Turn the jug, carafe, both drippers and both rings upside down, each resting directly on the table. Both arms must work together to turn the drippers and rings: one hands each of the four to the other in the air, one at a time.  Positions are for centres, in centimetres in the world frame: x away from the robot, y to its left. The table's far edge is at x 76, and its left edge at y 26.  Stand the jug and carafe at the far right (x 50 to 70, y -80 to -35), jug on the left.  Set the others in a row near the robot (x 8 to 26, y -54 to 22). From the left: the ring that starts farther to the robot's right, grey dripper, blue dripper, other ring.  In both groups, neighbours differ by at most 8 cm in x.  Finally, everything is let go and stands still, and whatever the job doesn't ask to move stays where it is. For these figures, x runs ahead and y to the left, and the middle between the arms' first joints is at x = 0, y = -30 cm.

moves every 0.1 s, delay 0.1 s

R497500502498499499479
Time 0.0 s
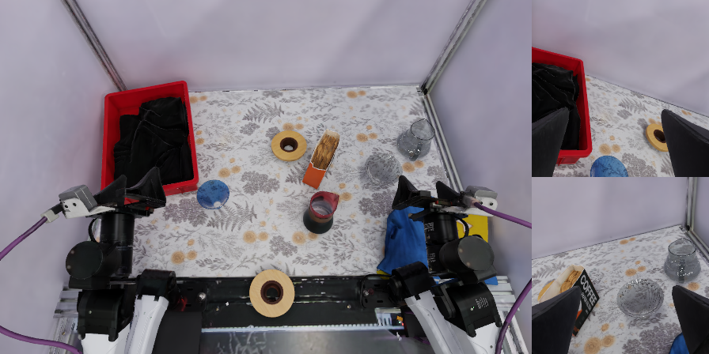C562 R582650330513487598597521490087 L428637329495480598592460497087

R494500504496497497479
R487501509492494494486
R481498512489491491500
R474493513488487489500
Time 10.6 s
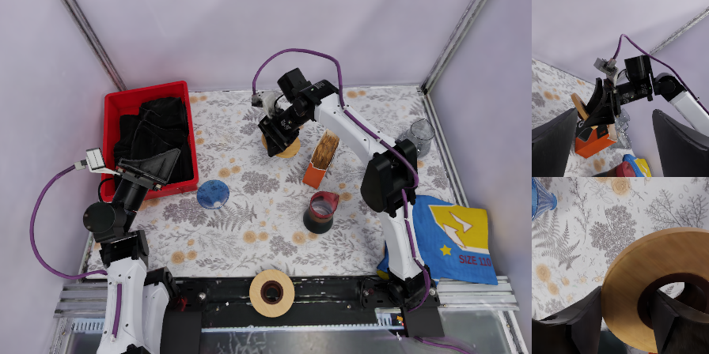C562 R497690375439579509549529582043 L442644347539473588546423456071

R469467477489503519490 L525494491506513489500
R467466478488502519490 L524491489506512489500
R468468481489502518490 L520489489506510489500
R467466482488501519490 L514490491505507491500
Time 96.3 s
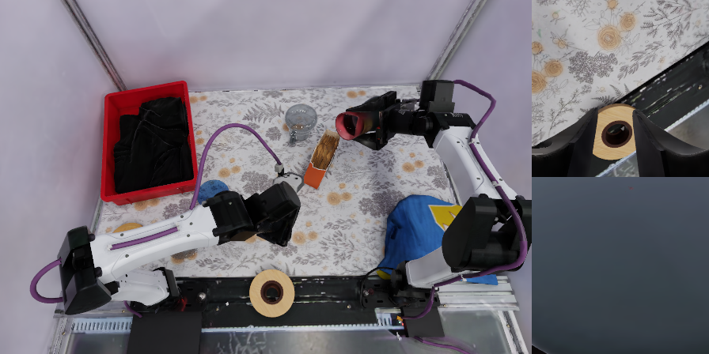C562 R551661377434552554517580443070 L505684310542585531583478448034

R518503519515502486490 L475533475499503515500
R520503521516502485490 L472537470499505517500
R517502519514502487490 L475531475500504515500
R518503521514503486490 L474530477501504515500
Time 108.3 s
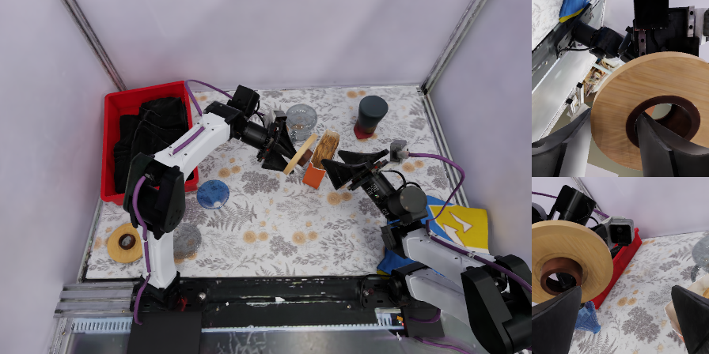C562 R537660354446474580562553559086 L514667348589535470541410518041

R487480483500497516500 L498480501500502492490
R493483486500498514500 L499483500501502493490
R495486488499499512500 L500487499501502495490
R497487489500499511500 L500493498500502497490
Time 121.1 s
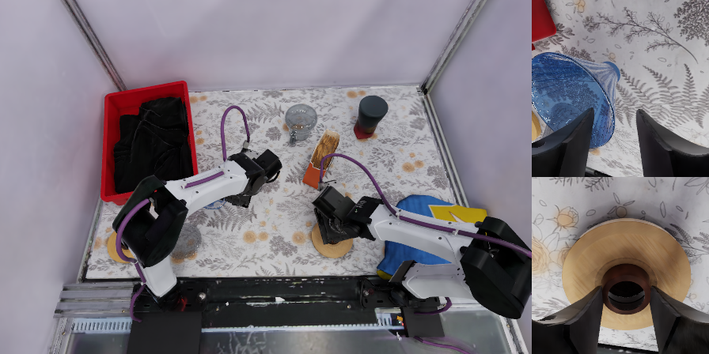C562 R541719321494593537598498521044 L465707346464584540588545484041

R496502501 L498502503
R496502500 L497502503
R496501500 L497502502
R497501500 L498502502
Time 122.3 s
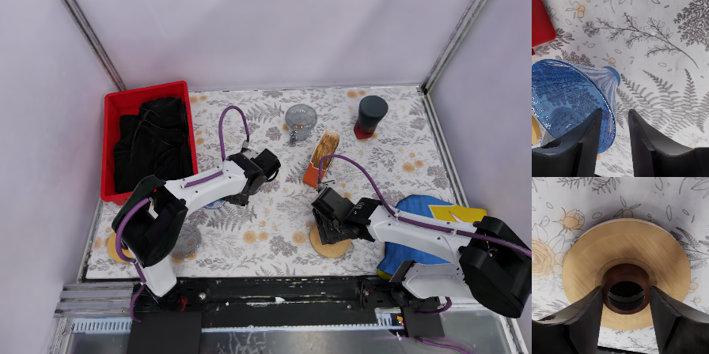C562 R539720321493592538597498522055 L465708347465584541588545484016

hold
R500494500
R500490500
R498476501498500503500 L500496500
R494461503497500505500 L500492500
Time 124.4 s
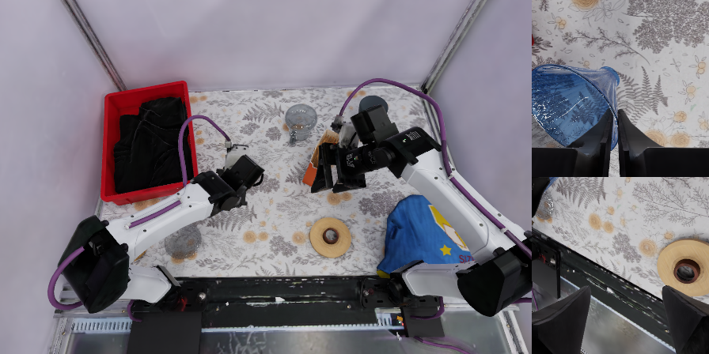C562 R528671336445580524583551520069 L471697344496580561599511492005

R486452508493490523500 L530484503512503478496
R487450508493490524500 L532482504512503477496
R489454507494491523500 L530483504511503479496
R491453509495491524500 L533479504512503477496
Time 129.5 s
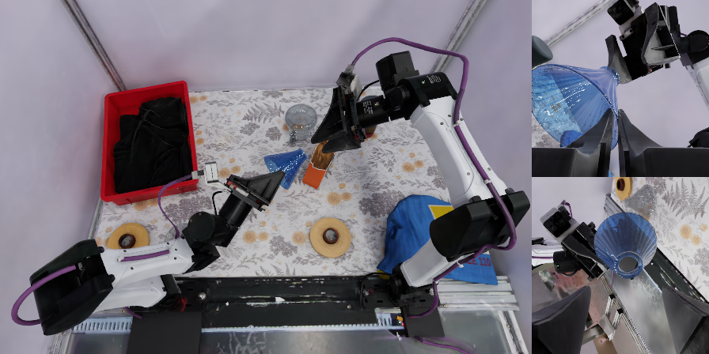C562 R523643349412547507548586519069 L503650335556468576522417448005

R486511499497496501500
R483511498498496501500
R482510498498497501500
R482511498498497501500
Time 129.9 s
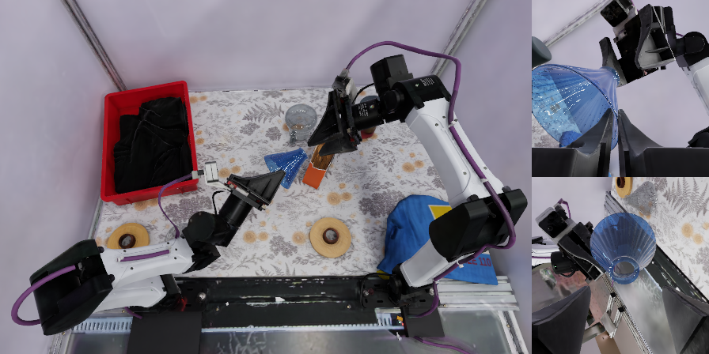C562 R520646349412547505547586518069 L503649335556467576522417448005

R484509497
R486506498
R487505498
R489502498
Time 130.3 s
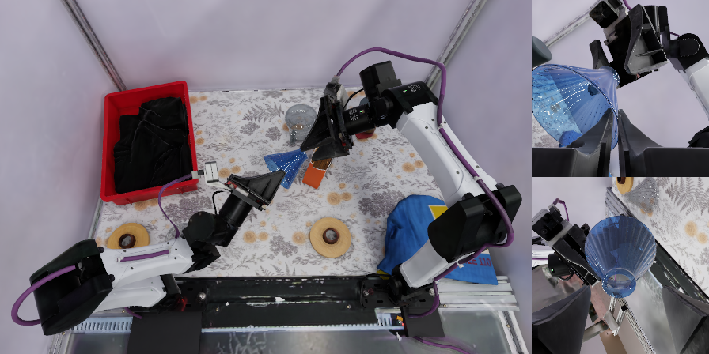C562 R517650348412547502547587515069 L503649335556467576522417448005

R489500497
R489499496503499501500
R490498495503499501500
R492497496503498501500
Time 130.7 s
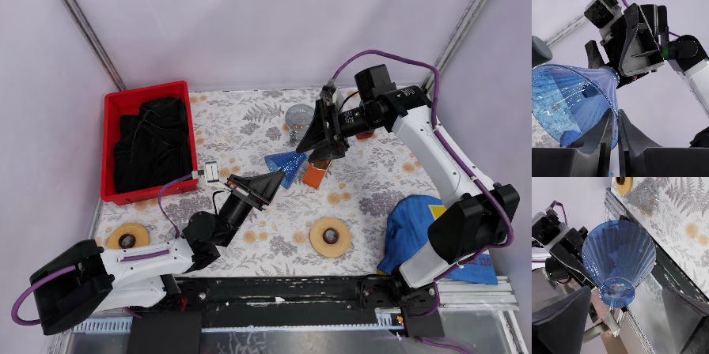C562 R515651348412547502547587515069 L503650335556468576522417448005

R494496498503499501500
R495497498
R496497498
R496497497
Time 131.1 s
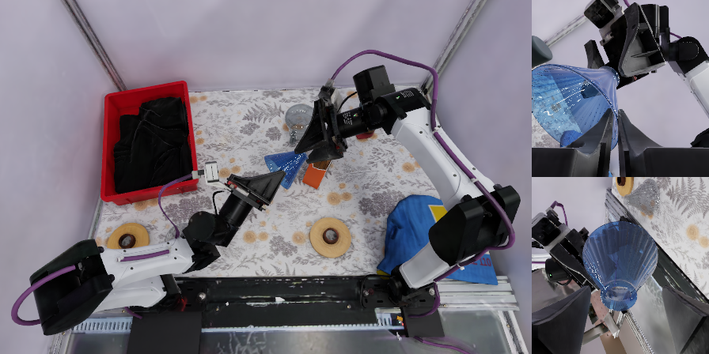C562 R514651347412547503547587516069 L503650335556468576523417448005

R496497497
R497498498
R499499499
hold
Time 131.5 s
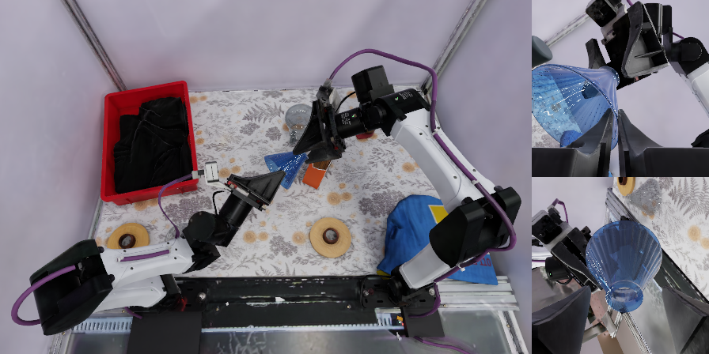C562 R513650347411546503546587518069 L503650335556468576523417448005

R501500500499500499460
R500500500499500499460
R500500500499500500460
R500500500499500500464
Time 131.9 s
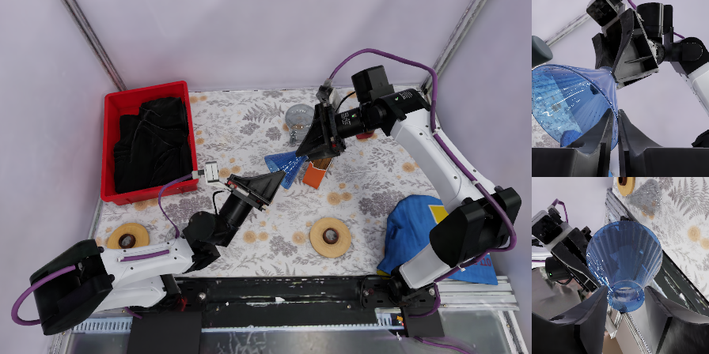C562 R513650347411546503546587518036 L503650335556468576523417448005

R500500500499500500464
R500500500499499500464
hold
hold
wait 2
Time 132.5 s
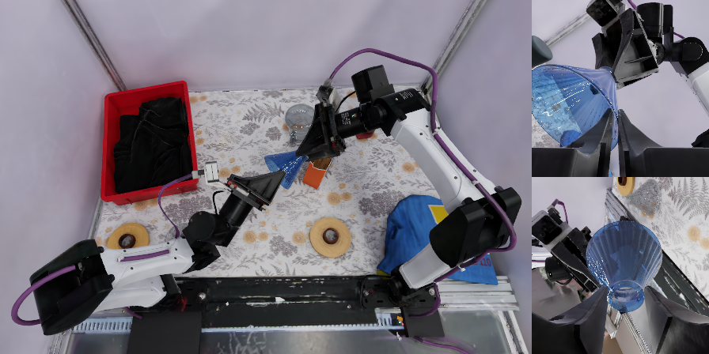C562 R513650347412547503546587518036 L503650335556468576523417448005

hold
hold
hold
hold
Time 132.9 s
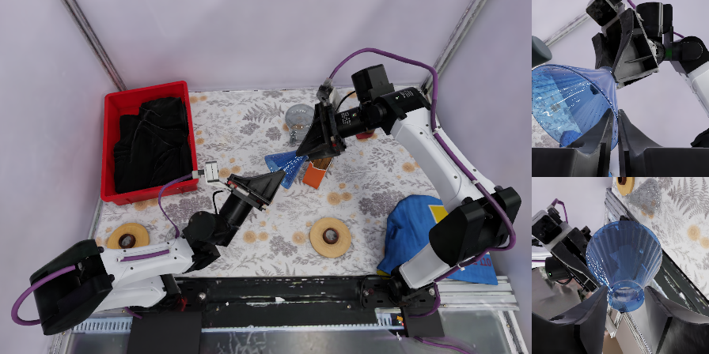C562 R513650347412547503547587518036 L503649335556468576522417448005

hold
L499500500500500500536
L499500499500500500536
L499500499500500500530
R500497500 L500502499
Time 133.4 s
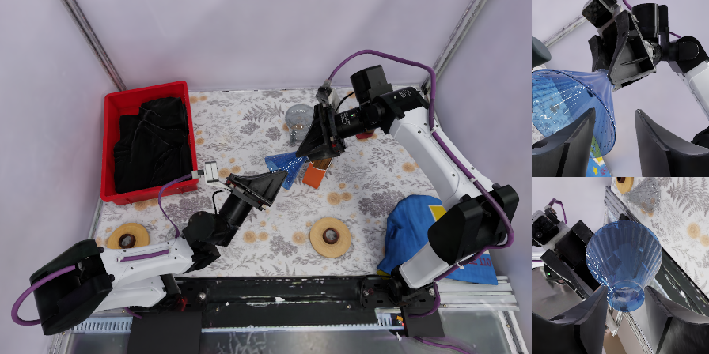C562 R513651347412548501547587516036 L503649335556467576522417448039

R500496500 L500502500
R500496500 L500502500
R500497500 L500502501
R500497500 L500502501
R498502501503501499490 L500502501
R496507502504501496490 L500502500
R491521504506502490490 L497502498
R486535505508503483490 L494503496
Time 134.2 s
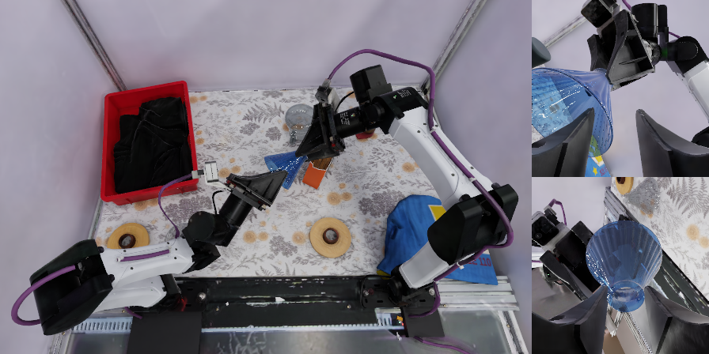C562 R513651347412547502547587517036 L503649335556467576522417448040

R484547506510504478490 L486505491
R485555508511506473490 L480506486
R492550510509507476490 L482500486
R495556510510509473490 L478489489504499494500
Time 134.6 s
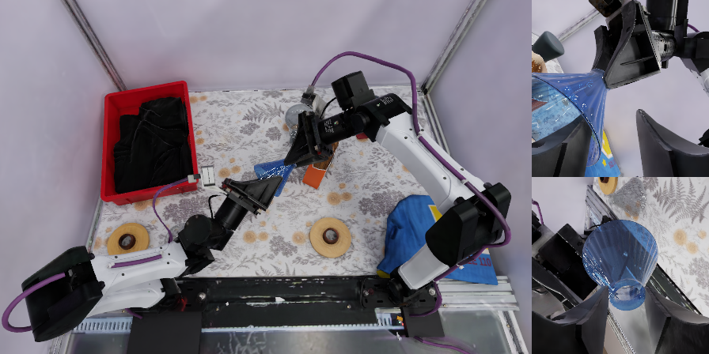C562 R505657345417556503554580526035 L499654333556473578528417452041

R498565511511511469490 L475480493506497491500
R498573508512511465490 L468470503509494487500
R500576504513511462490 L462454512513490482500
R506571504511511464490 L467439513516491478500
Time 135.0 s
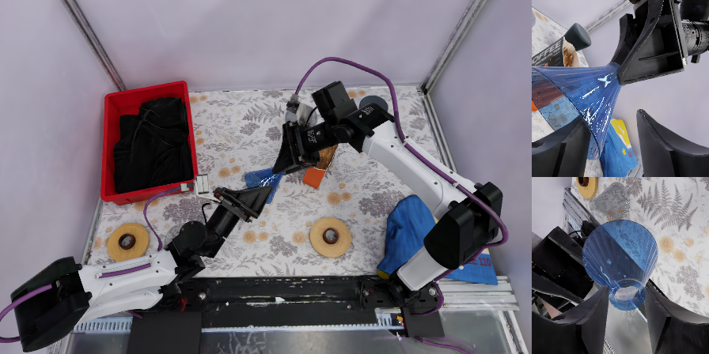C562 R499663344423563510562571533035 L493664334554483582538417458042

R512576493507510462490 L464426510520491475500
R521575488500508464490 L473421501521495474500
R526575486496507466490 L480419495521498474500
R532575484491505468490 L486418489522501474500
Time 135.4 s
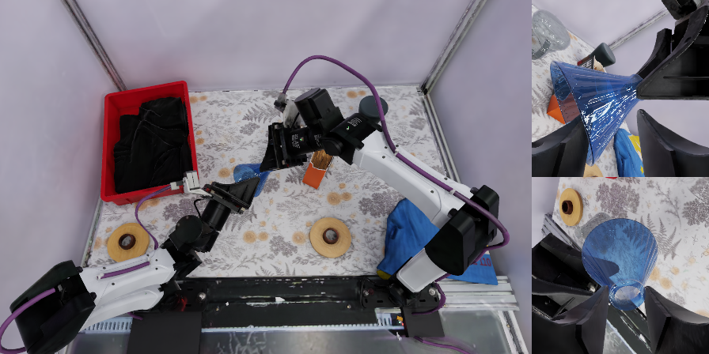C562 R493664347428564526568561540035 L485667340545486588544418464042

R534575483489505468490 L489417487522502474500
R534574484489505468490 L489416487522502474500
R533574484489505468490 L489416487522502474500
R534574484489505468490 L489417487522502474500
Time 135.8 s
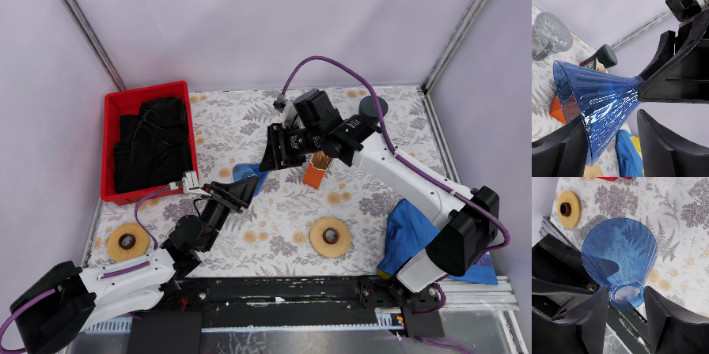C562 R492664347428564527569560541035 L485667341544486589544418465042

R534575484488505468490 L490420487522502474500
R536578484488505467490 L492424488521503475500
R536580484487505467490 L493427488520503476500
R536581484487505466490 L493429488520503477500
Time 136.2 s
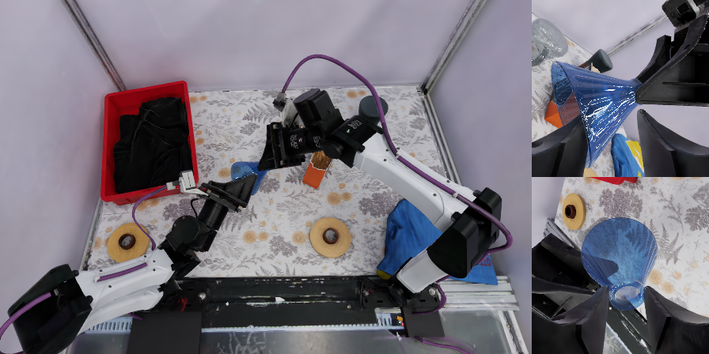C562 R492662347427562528567561542035 L484664341543483589543417463043

R537584484486505465490 L494432487519503478500
R537586484485505465490 L494436487518504478500
R500500500500500500490 L500500500500500500500
R500500500 L500500500500500500500
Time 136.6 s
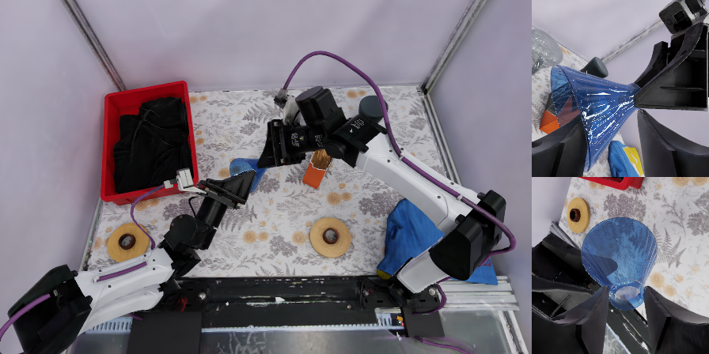C562 R492659347425560530566561543035 L483661342541478588542418461043

R500506500 L500502499
R500517499498501495490 L500512498
R501528500496502492490 L502525499495501504500
R501533501496503491490 L503531500493501505500
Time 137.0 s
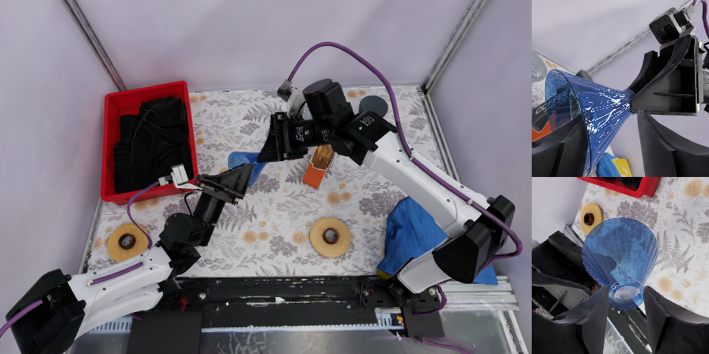C562 R492652347421554530562564546034 L483653342539471587538419456043

R501533501495503491490 L503531500493501505500
R503532505495503491490 L502532497493501505500
R505531508495503491490 L501532495493501505500
R508528516496503491490 L499533493493501505500
R510527522496503490490 L498535492493501506500
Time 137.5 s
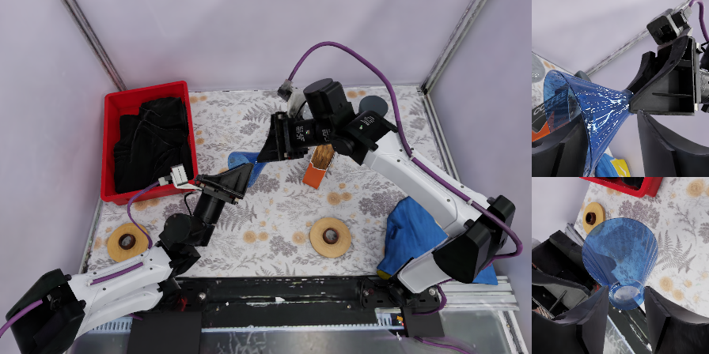C562 R492651347420553528560565546034 L483652341539470587537419455043

R510527523497504489490 L498538493493501507500
R512529526498506488490 L499543494492500508500
R516530530500508487490 L500547495491500510500
R518530533501509487490 L499549495490500510500
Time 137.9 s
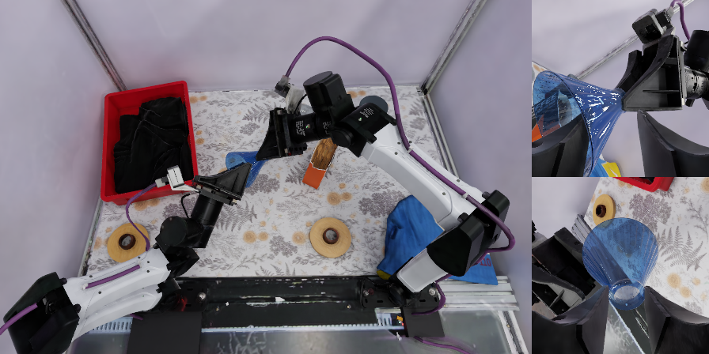C562 R491649346417552521555569547034 L483649339539466586533418453043

R518530536502510487490 L498550496490499511500
R519530537503512486490 L498553498490499512500
R520530541504513486490 L498555498489498513500
R521530544505514485490 L497557498489498513500
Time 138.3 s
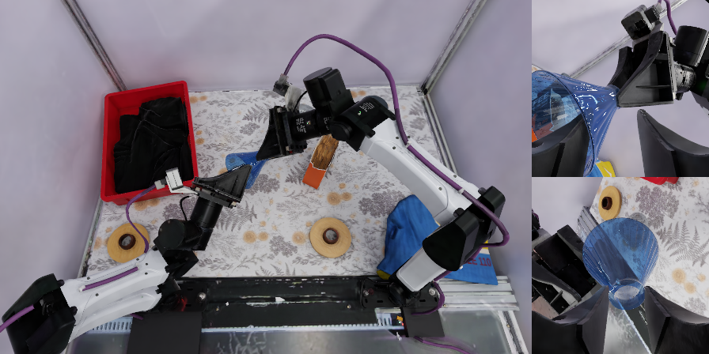C562 R491649346416552515553571547034 L483648338540464585530418451043

R522529545505515486490 L496557498489498513500
R522529546507516485490 L496558500489497514500
R522530546508516485490 L497558502489497515500
R521530545508517485490 L498558503489497515500
